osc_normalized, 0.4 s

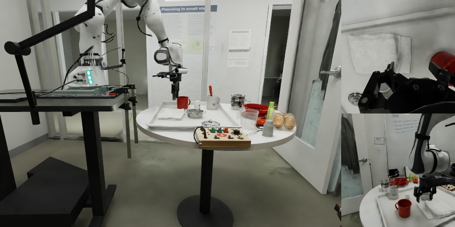R 468 128 92, 0 0 -100, 24 97 0, 87. Camera 414 -1073 293, 2 97 -24, 100 -2 0

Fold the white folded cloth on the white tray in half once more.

[0.006, 0.010, -0.262, 0.008, 0.005, 0.009, 0.09]
